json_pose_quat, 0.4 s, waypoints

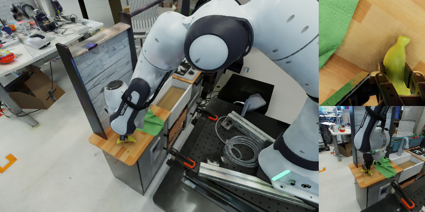R 616 131 22, -1 1 -100, -57 82 1, 25. Camera 201 458 762, 39 -59 -71, -84 -55 0
{"arm": {"position": [0.616, 0.131, 0.022], "rotation": [0.002, 0.299, -0.954, -0.004], "gripper": 0.025}}

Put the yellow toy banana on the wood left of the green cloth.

{"arm": {"position": [0.625, 0.134, 0.018], "rotation": [-0.001, 0.296, -0.955, 0.000], "gripper": 0.000}}
